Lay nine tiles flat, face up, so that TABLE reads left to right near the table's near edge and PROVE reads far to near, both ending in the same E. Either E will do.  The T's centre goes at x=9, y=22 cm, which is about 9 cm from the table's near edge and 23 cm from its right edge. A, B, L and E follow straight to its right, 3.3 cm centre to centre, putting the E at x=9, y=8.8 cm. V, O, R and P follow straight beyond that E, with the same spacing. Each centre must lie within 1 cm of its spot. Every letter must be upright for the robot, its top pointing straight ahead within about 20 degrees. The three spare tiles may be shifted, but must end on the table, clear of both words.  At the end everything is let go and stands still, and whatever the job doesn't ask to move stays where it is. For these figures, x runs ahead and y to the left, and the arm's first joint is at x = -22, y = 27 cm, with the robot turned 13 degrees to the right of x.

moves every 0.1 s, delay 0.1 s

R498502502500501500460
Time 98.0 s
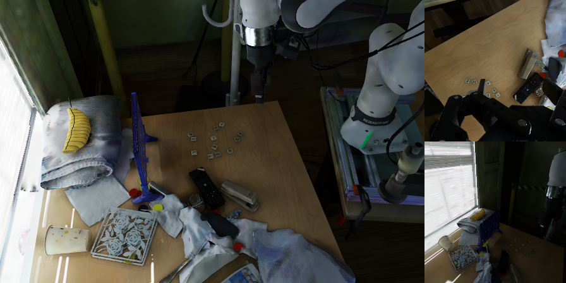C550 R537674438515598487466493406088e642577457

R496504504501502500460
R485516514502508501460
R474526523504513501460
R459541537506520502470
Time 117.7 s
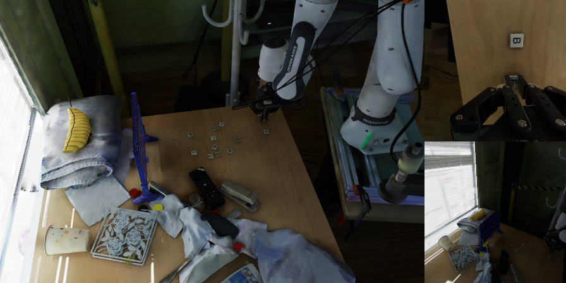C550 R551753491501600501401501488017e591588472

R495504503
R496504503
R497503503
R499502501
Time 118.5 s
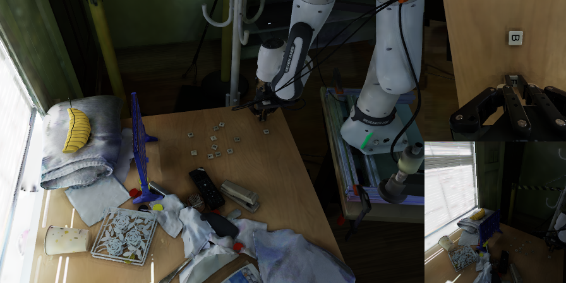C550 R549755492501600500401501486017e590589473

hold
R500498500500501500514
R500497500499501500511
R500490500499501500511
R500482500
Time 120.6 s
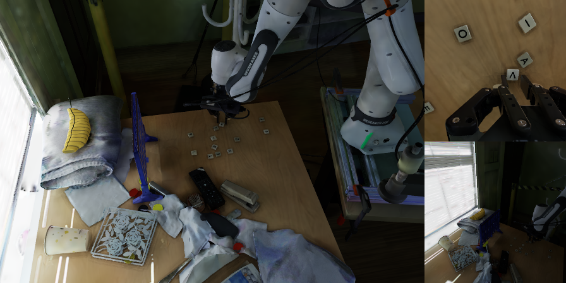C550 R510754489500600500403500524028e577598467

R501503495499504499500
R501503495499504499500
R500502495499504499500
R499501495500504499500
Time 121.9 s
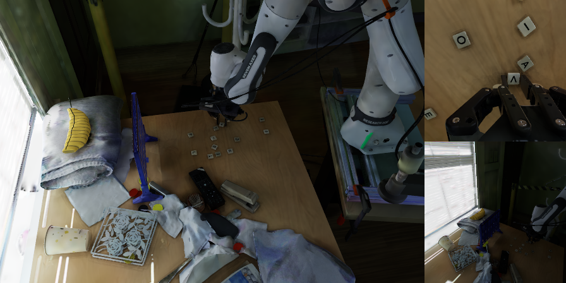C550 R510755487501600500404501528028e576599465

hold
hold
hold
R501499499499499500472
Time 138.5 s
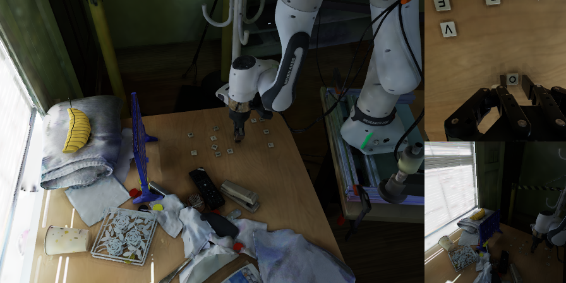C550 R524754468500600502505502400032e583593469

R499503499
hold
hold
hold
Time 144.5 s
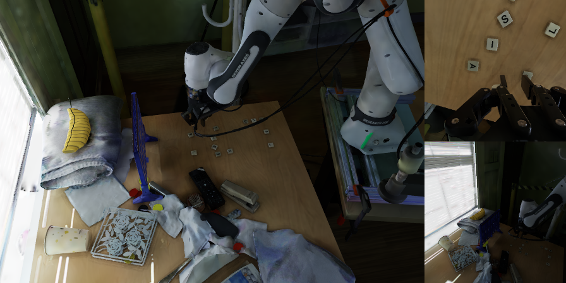C550 R486748476499600501412500452031e572603465

R479517492499515497500
R490514494498508498500
R497510495498505498500
R500507495498503498500
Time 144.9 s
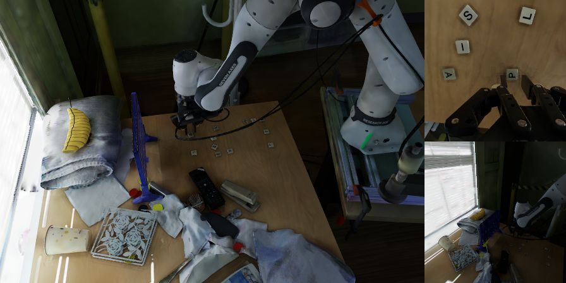C550 R479753475500600502406500467031e566609463

R501505494498502498500
R501504493
R501503493
R501503493
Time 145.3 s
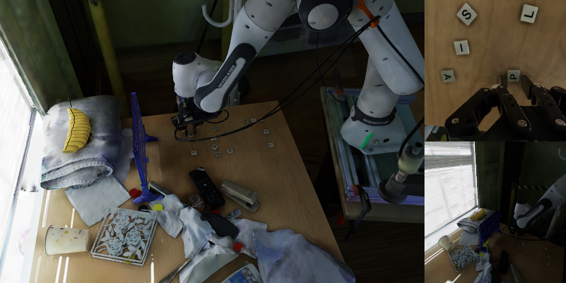C550 R479755476500600502405501468031e566611463

R501502493
R501502493
R501501493
R500501493
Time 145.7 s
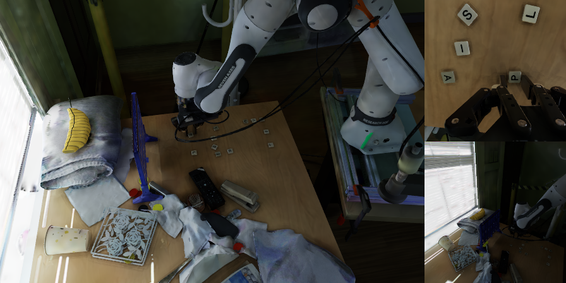C550 R480755476501600502405501468031e565611463

R500500493
R500500493
R500500494
R501500496
R501500498
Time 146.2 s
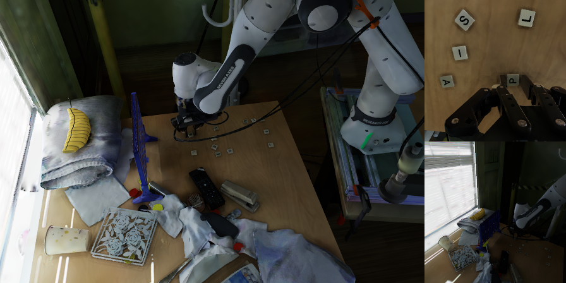C550 R479755474501600500405501470031e565611463

hold
hold
hold
hold
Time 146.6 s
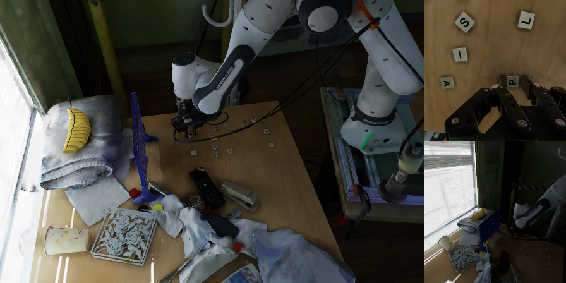C550 R479755474501600500405501470031e565611462

hold
hold
hold
R500500500500500500469
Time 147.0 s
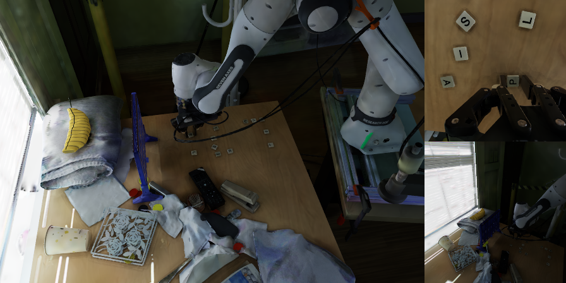C550 R480755474501600500405501469031e565611462

R500500500500500500469
R500499500500500500472
R500498500500500500482
R500491500500500500483
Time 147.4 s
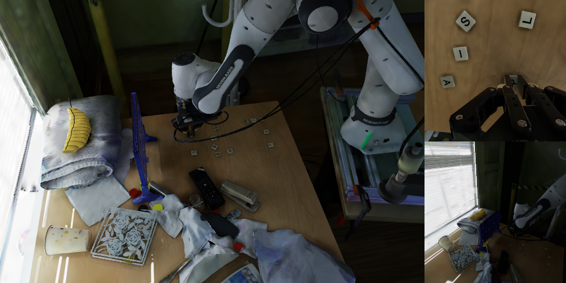C550 R479755474501600500405501469017e565611462

R501483500500500500483
R502477501500497500483
R505473501500495500490
R512475504500481500490
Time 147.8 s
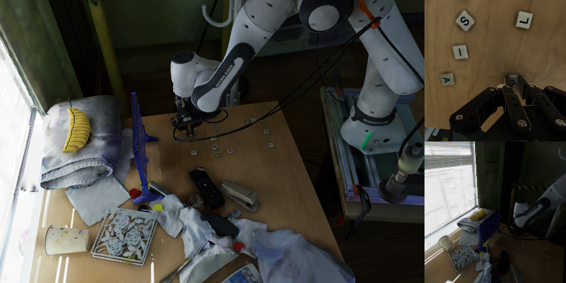C550 R479753474501600500405501468017e566610462

R519479507500469500490
R530485511501453500490
R537488513501442500490
R539490513500435501490
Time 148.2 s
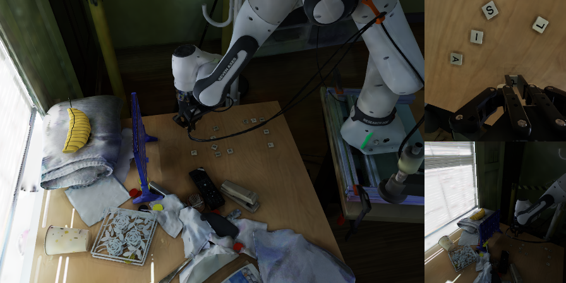C550 R482749476503600500422502438017e569607465

R539491512500431502490
R538491511500430503490
R538491510500429503490
R537491509499428504490
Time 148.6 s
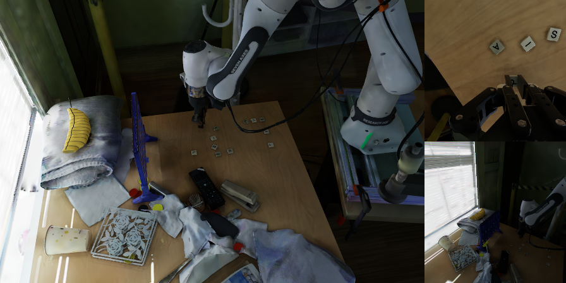C550 R492749481504600500480501402017e573602472

R536491509499428504490
R536491509499428504490
R536491509500428504490
R535491508500428504490
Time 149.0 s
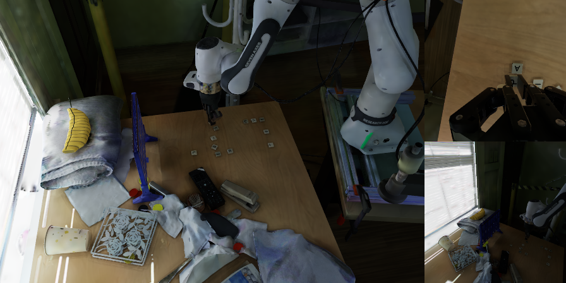C550 R501749485504600500551498414017e579599479

R535491508500428505490
R533493507500433505490
R531496506500437505490
R525500504500449504490
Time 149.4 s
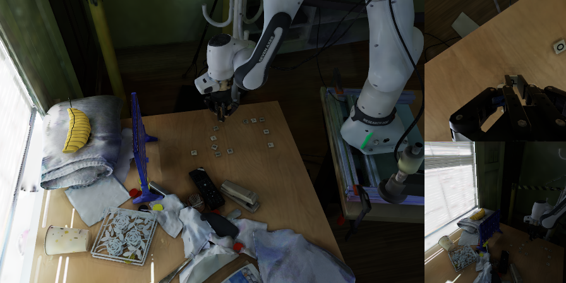C550 R510749489503600500595497468017e584597485

R520504501500459504490
R512505497500472504490
R507507494499482505490
R502507492499490505490
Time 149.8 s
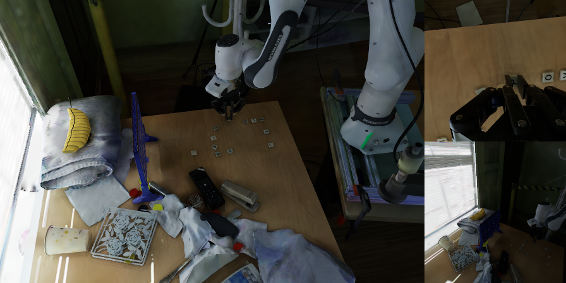C550 R516751492503600501600497507017e587596488

R500507492499494504490
R499507494499496504490
R498506495499497504490
R497505496500497505490
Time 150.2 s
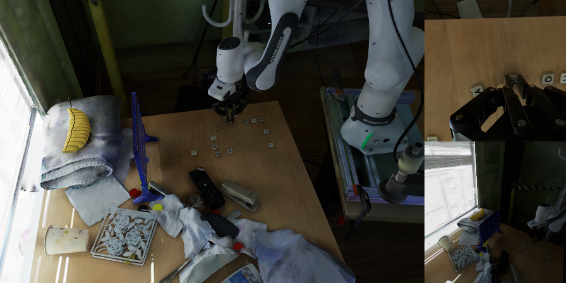C550 R517753490503600500599497512017e586597489

R497504497500498505490
R497504497500498505490
R497503496500498504490
R496502496500498504490
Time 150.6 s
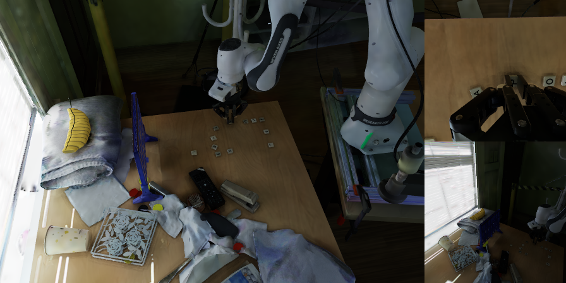C550 R517754491503600500599497513017e585598490

R496501495500499504490
R495500496500499504490
R495500496500499504490
R495500496500499504490
R497500496500499504490
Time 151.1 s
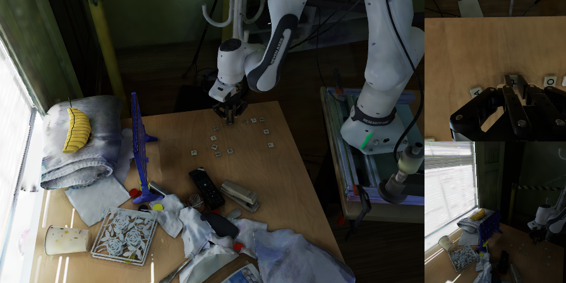C550 R517755490502600500599498513017e585598490

R499500497
R502500497
R503500498
R502499499
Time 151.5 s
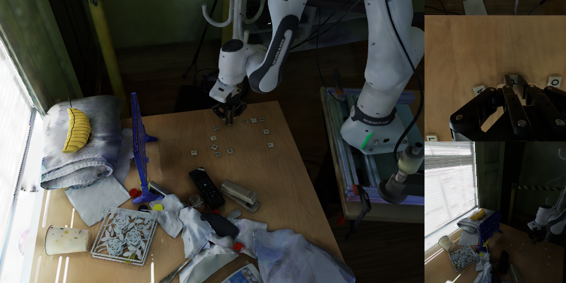C550 R516755490499600500599501514017e585599490

hold
R500498501
R500498501
R500498501
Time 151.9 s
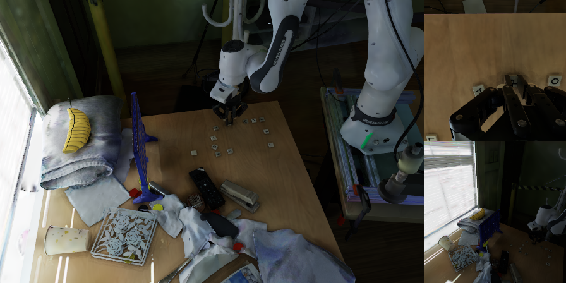C550 R516755489499600500599501514017e585599490

R500498501
R500498501
R500497501501500500515
R501497501501500500515
R501489501500500499515
R501483500500500499507
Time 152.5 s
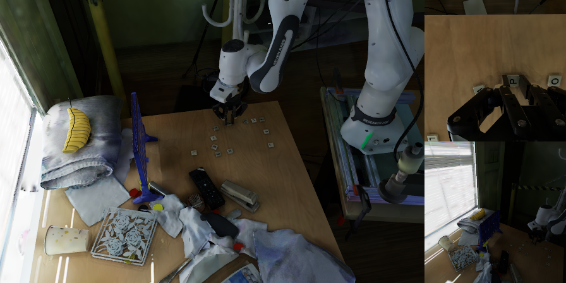C550 R516755490498600500599502514028e585598490

R498483498500498499500
R497486495499496498500
R487492489499489497500
R476496484498483497500
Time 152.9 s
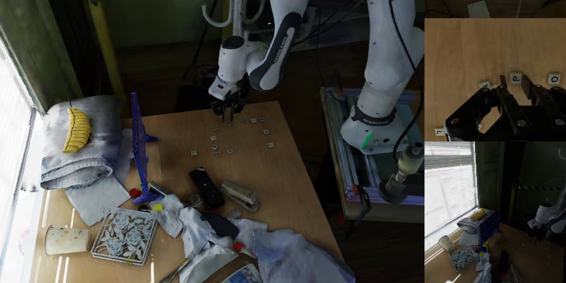C550 R513750489497600502598503517031e587596488

R469501483498481497500
R465506483498480497500
R472513487498485497500
R479518490498489497500
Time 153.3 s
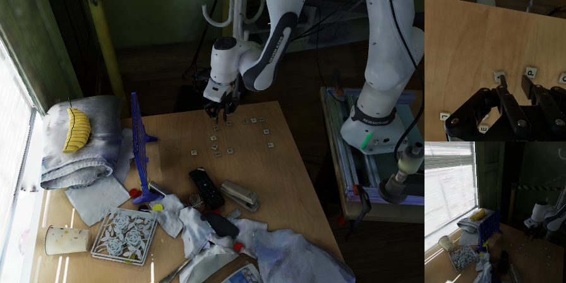C550 R506748485496600502595503532031e585597488

R488519495498493497500
R493518499498495497500
R496516501498496497500
R496514502499496497500
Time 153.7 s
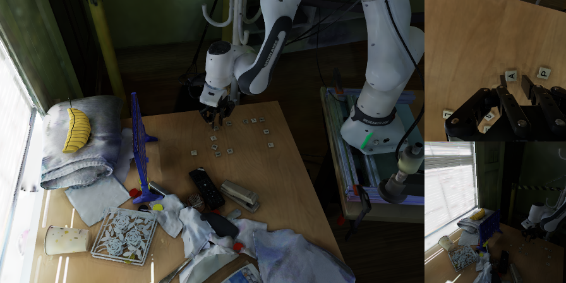C550 R503751483497600501593502536031e582600489

R496512502499497498500
R497511502499497498500
R497510501499497498500
R497509501499497498500
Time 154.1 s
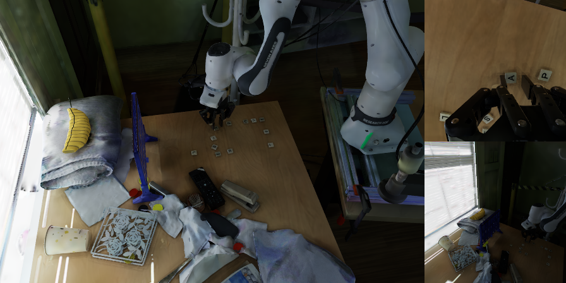C550 R504753483498600501593502537031e581601490

R497509500499497498500
R496508501499497499500
R496508501499497499500
R496507501499497499500
R496507500
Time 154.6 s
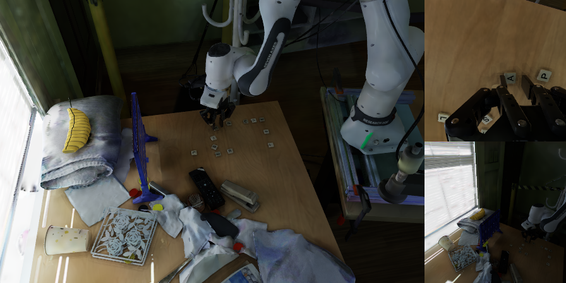C550 R504753483498600501593502537031e581602490

R496507500
R497505500
R498503501
hold
